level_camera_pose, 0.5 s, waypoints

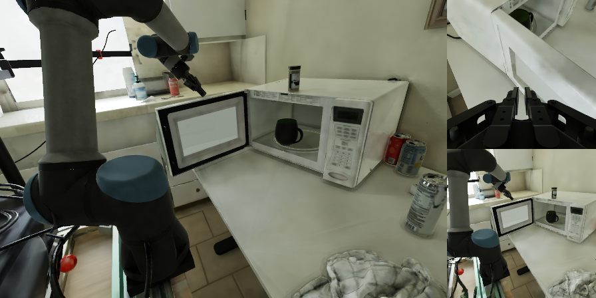R -113 154 972, 63 77 -12, -17 -1 -98, 10. Camera 469, -4 42 91, 100 9 0
R472538493563577488483499402010

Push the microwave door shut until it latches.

R476542488558581490484499401000
